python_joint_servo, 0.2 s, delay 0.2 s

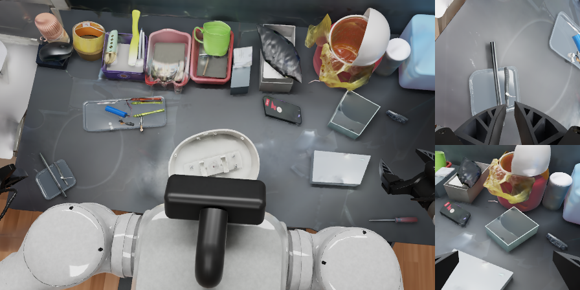R joints 4 51 -30 -121 50 8 33, 253 -426 229, 76 28 -59, 35 -93 2, 89. L joints 172 -42 -148 -98 -93 56 -16, 150 516 134, 38 -28 -88, 49 -74 45, 18. Camera -2 -8 1165, 26 2 -96, 9 -100 0
right.servo_j([0.071, 0.894, -0.517, -2.109, 0.871, 0.146, 0.581])
right.gripper.move(0.089)
left.servo_j([2.997, -0.734, -2.580, -1.708, -1.619, 0.976, -0.278])
left.gripper.move(0.018)

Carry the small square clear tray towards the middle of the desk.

left.servo_j([2.884, -0.735, -2.360, -1.598, -1.558, 0.843, -0.239])
